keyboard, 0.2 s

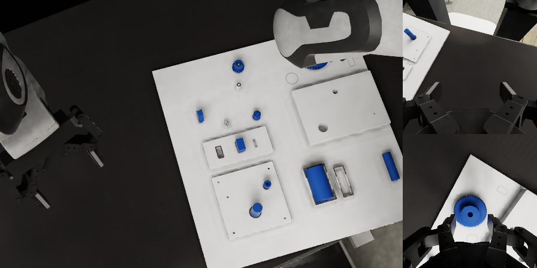R 207 959 473, 0 100 0, 72 0 -70, 49. L -184 828 193, 30 88 -37, -77 0 -64, 85. Camera 1017, 0 95 30, 100 0 0

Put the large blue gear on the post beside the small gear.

R> x1
